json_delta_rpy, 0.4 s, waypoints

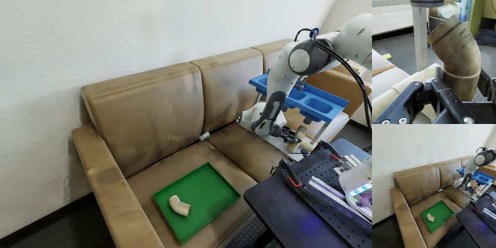R 333 -286 149, -62 -76 -20, -78 62 3, 49. Camera 29 642 820, 64 -40 -66, -47 -88 7

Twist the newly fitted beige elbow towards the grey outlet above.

{"arm": {"position": {"x": -1.5, "y": 2.2, "z": -3.3}, "rotation": {"roll": 0.5, "pitch": -0.2, "yaw": 0.0}, "grip": 0.79}}
